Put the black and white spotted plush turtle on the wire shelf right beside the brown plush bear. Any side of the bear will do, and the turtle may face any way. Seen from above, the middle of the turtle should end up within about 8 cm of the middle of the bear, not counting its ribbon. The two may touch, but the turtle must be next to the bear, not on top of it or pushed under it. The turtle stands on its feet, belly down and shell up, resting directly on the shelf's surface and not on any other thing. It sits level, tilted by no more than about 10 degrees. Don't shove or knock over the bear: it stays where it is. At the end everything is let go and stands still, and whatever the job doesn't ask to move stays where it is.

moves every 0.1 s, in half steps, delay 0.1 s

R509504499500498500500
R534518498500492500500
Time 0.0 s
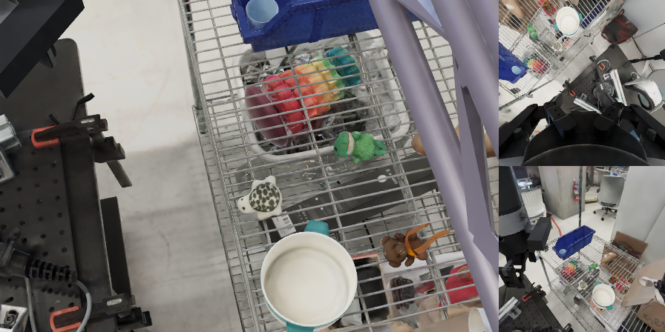C566 R442637327497600500449498414085

R571540496500482500500
R614570498502470499500
R654604498502458499500
R684642504501448497500
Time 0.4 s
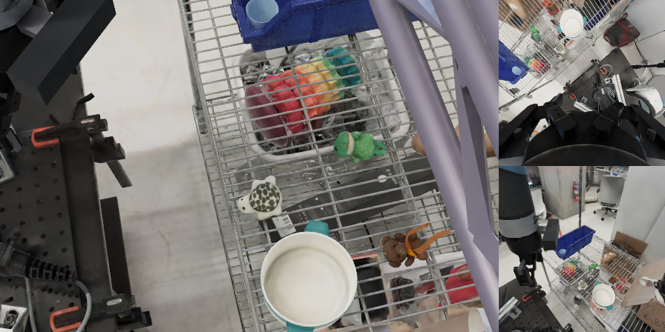C566 R450641327497600500455498411085

R703680513501440497500
R658650512501452497500
R657676522502448499500
R650702529502446499500
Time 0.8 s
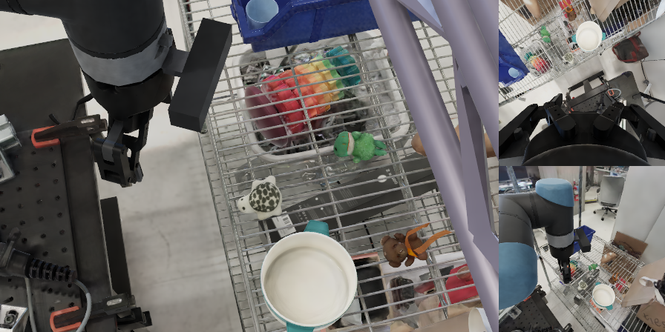C566 R472658327498600500475499403085

R616666527502456499500
R613692534502452499500
R601708541502450499500
R592724546501448497500
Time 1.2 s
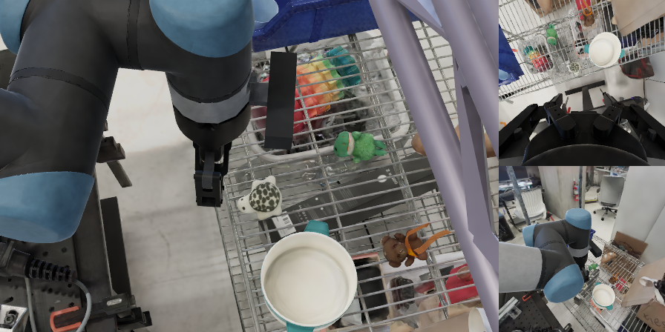C566 R486677330499600500493500400085

R577724549501450497500
R558700544501456497500
R537656536500466500500
R520604525500478500500
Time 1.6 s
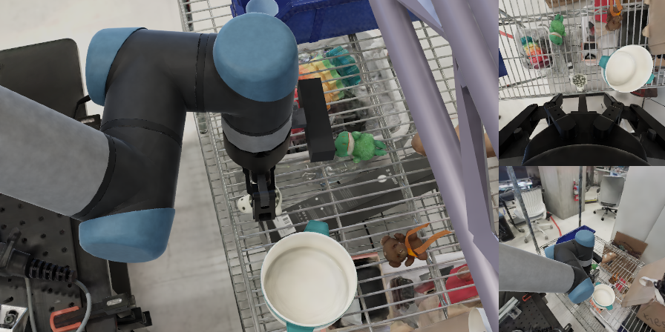C566 R498705336500600500516500401085

R510562515500488500500
R504534510500494500500
R500518504
R498510504
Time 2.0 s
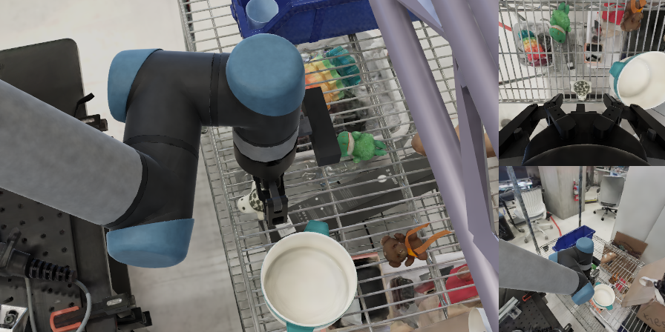C566 R500715338501600500522500403085

R498506504
R497504502
R497502502
hold
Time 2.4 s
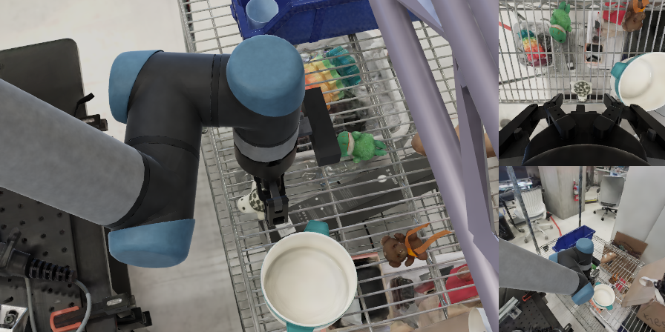C566 R500715338501600500523500403085

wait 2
R500512500501502502486
R501524502501502502486
R504536502501504502486
R507542503
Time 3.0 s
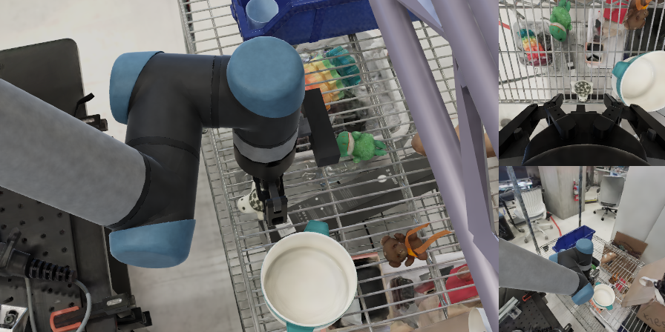C566 R500717338500600500523500403082

R509544504500504500492
R509540504
R509540504500504500495
R509542504500502500495
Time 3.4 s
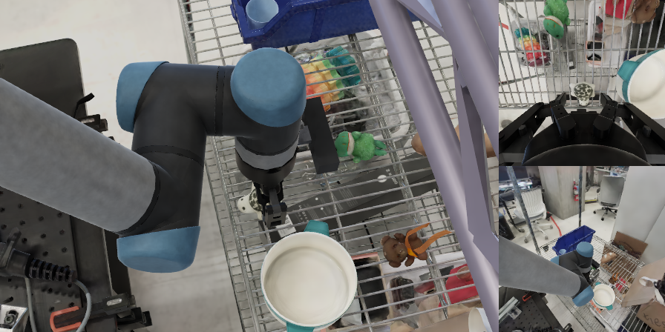C566 R500722339499600500521501402071

R508534502500502500495
R507528500
R507524500
R507516500
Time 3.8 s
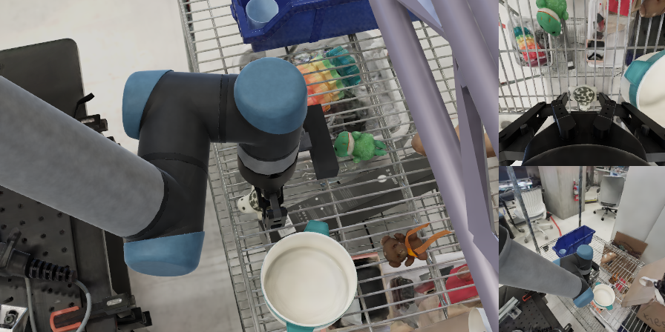C566 R501727339499600500521501402066

R507512500
R506506499
R506504499
R506500499501500497460
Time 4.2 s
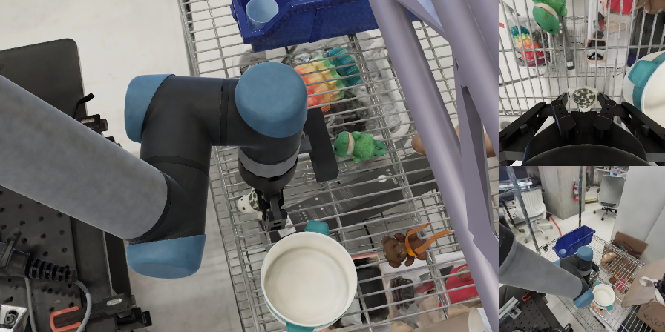C566 R501729339499600500521501402066

R506500499501500497460
R504498500499500498460
hold
R502500499500500500460
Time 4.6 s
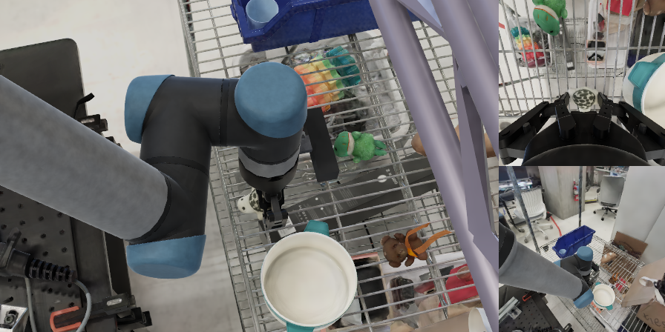C566 R501729339499600501521501402059

R502500499500500500460
R502500499500500500460
R502500499500500500460
hold
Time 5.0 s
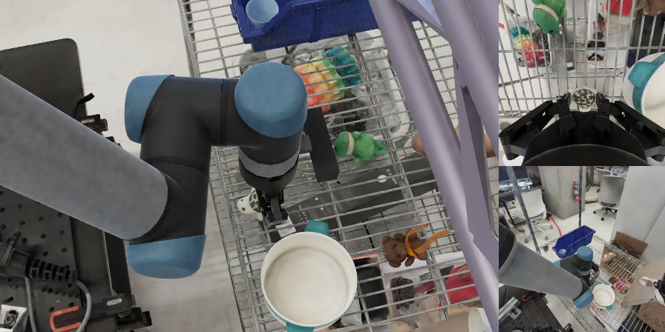C566 R501729339499600500521500402049

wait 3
R500488500
R500476500
R500464500
R502454499499506498490
R502448499499510498490
R504446500499516498490
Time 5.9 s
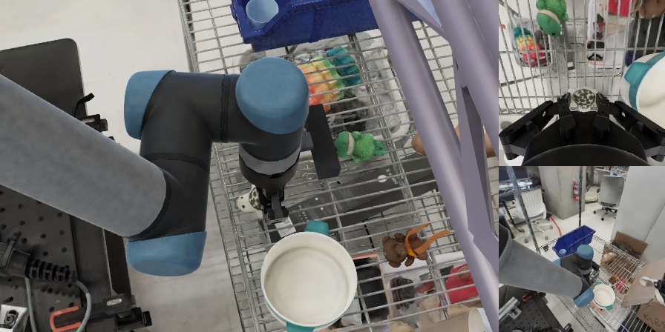C566 R501726339499600500520500402049

R504444500499518498490
R503452501499516498490
R507452500497520499490
R512454500497524499490
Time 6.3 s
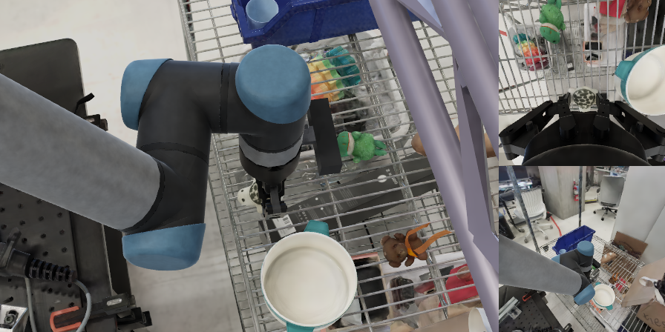C566 R501720339499600500514500401049

R516452499497528499490
R518452498497530499490
R525456499497530499490
R532462499497532499490
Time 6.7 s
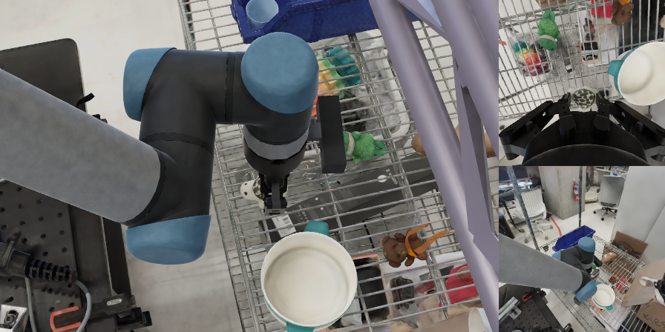C566 R503716339499600499503499400049

R537464498497532499490
R537468498497532499490
R541476498496532498490
R543484497496532498490
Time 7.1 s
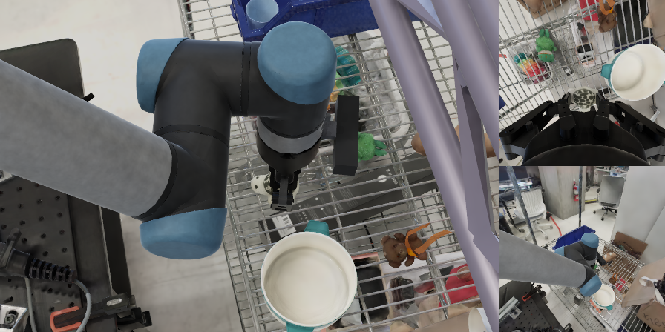C566 R507712338499600498489498401049

R546490498497532499490
R544492499497530499490
R546496498497530499490
R546498498497532499490
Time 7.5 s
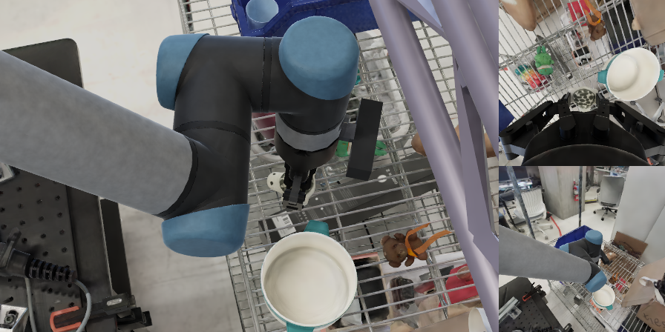C566 R513710337499600497476497403049

R546498498497532499490
R544500499497532499490
R546500498497532499490
R546500498497532499490
